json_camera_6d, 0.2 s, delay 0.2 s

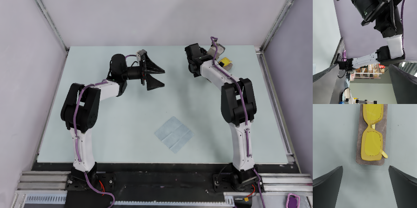R 260 -175 1082, 59 -23 77, 68 65 -33, 82. L 22 -114 918, 100 -8 3, -2 -52 -86, 87. Camera 944, -2 -50 -86
{"right": {"position": [0.260, -0.175, 1.082], "rotation": [0.429, -0.724, -0.540, 0.683, 0.651, -0.331], "gripper": 0.082}, "left": {"position": [0.022, -0.114, 0.918], "rotation": [-0.081, -0.853, 0.515, -0.015, -0.516, -0.856], "gripper": 0.087}}

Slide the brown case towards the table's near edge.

{"right": {"position": [0.265, -0.165, 1.087], "rotation": [0.384, -0.739, -0.553, 0.648, 0.643, -0.409], "gripper": 0.083}, "left": {"position": [0.022, -0.114, 0.918], "rotation": [-0.081, -0.853, 0.515, -0.015, -0.516, -0.857], "gripper": 0.087}}
